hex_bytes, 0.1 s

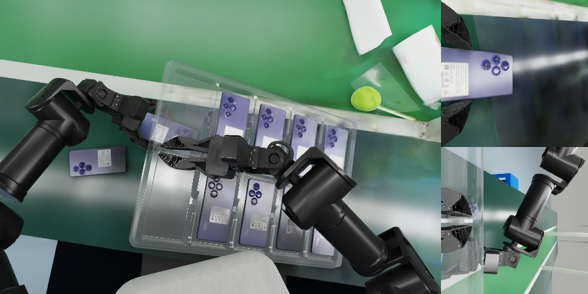R -124 762 117, -93 33 15, 16 0 99, 11. L -152 983 201, 60 77 -24, -36 -1 -93, 76. Camera 1011, 0 99 16, 100 0 0

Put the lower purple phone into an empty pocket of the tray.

800800800800800800FF07F48067EC80080080058B
